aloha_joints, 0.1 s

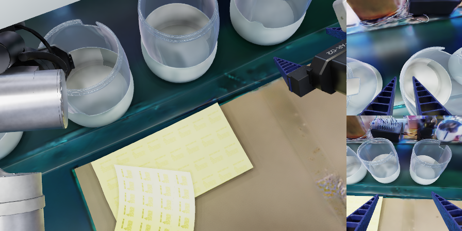R joints -10 -8 -8 -138 -14 87 -92, 439 -234 229, 80 9 -59, 11 -99 0, 103. L joints -51 19 -8 -72 17 68 78, 625 163 170, 67 -10 -74, -14 -99 0, 33. Camera 219 96 774, 34 -15 -93, -41 -91 0
[-0.891, 0.334, -0.144, -1.250, 0.300, 1.191, 1.358, 0.32, -0.175, -0.133, -0.134, -2.402, -0.242, 1.510, -1.601, 1.00]

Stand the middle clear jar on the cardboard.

[-0.901, 0.345, -0.178, -1.202, 0.318, 1.146, 1.344, 0.31, -0.175, -0.133, -0.134, -2.402, -0.242, 1.510, -1.601, 1.00]
